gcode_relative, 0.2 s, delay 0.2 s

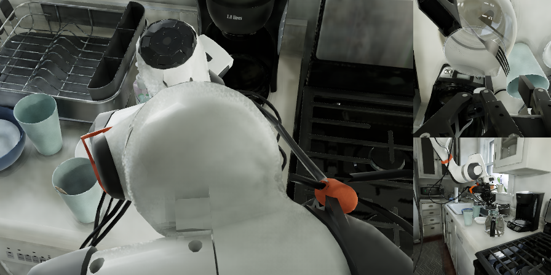R 590 -163 212, 41 -18 -90, 33 94 -4, 37. Camera 3 9 906, 60 -21 -77, -35 -94 -2

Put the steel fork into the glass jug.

G91 G1 X-8.5 Y4.0 Z10.5 A0.0 B-0.3 C0.1 S52.3
